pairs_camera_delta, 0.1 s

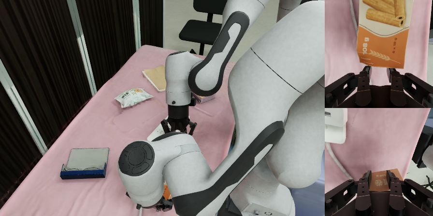R 62 130 859, 3 96 29, 92 8 -38, 32. L -31 291 683, 5 61 79, 95 21 -22, 32. Camera 827, 0 -72 -69

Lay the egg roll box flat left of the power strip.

R: position x=+3 y=+35 z=-29 rotation rx=-3.5 ry=-1.8 rz=-0.4 | L: position x=+33 y=+16 z=-8 rotation rx=+1.0 ry=-0.7 rz=-0.7
